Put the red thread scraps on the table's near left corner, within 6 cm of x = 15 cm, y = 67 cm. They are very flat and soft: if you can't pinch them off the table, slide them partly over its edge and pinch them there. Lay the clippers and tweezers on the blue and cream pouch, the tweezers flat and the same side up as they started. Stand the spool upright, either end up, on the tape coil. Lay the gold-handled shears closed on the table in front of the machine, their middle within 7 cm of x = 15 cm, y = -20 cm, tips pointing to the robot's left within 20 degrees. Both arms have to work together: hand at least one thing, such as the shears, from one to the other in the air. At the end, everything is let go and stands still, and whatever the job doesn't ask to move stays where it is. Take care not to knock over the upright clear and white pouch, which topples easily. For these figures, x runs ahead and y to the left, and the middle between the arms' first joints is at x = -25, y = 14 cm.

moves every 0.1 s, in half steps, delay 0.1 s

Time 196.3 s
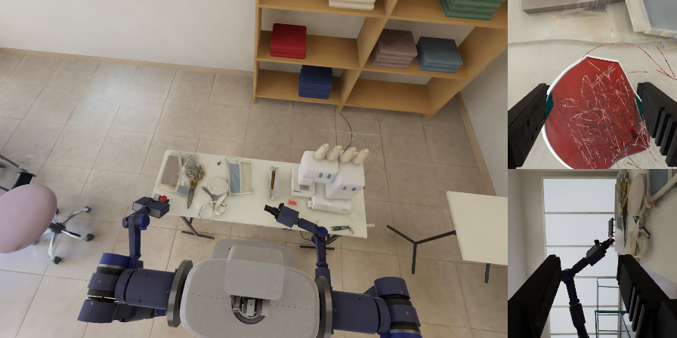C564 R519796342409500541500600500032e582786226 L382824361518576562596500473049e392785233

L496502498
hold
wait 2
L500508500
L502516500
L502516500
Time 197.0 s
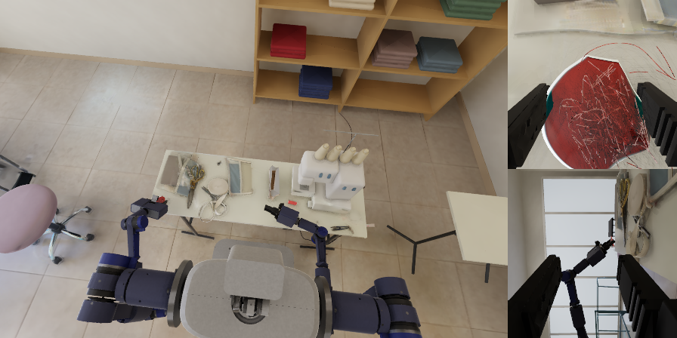C564 R519796342409500541500600500032e582786226 L382825361518576563596500473049e393785232

L500510498
L500504500500500500520
L500502500500500500520
L500500500500500500510
hold
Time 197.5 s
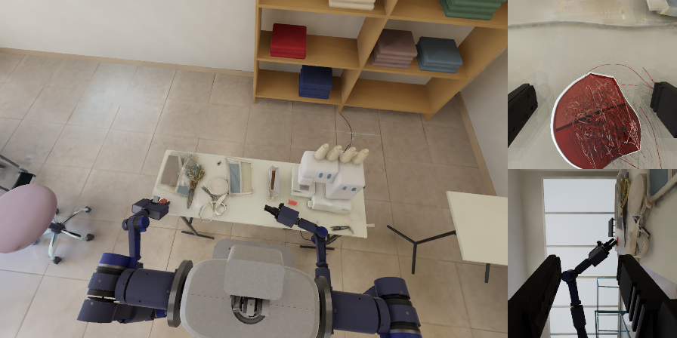C564 R519796342409500541500600500032e582786226 L382826361518576563596500473068e393785232

hold
hold
L500488500
L500476500
L498472500
L498472500
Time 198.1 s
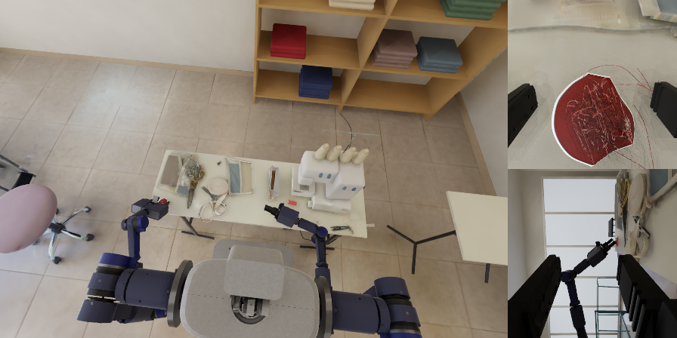C564 R519796342409500541500600500032e582786226 L383824360518576562596500472068e393785232

L500472500
L500484500
hold
hold
hold
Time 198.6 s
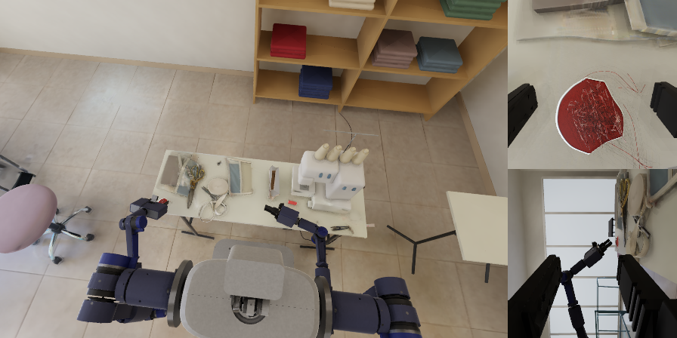C564 R519796342409500541500600500032e582786226 L383820359519576562596499472068e392785232

hold
R500500498e500500500
R504502496497496494500e502500504
R511502493492492487500e507502509
R521508488490490479500e509502509
R533514486487490471500e512504513
